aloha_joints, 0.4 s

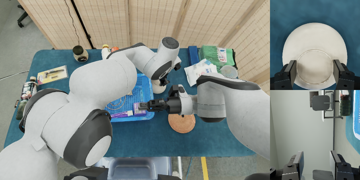R joints 0 15 -4 -140 80 84 -111, 397 -21 238, -14 99 0, 0 0 -100, 35. L joints -17 46 -17 -86 16 130 -30, 616 -107 72, 0 0 -100, -81 -59 0, 48. Camera 228 -14 834, 38 5 -92, 10 -99 -1
[-0.293, 0.801, -0.293, -1.507, 0.271, 2.272, -0.519, 0.56, -0.008, 0.262, -0.063, -2.445, 1.389, 1.470, -1.931, 0.41]

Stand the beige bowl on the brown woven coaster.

[-0.304, 0.794, -0.294, -1.485, 0.274, 2.235, -0.529, 0.09, -0.010, 0.256, -0.065, -2.453, 1.388, 1.470, -1.935, 0.41]
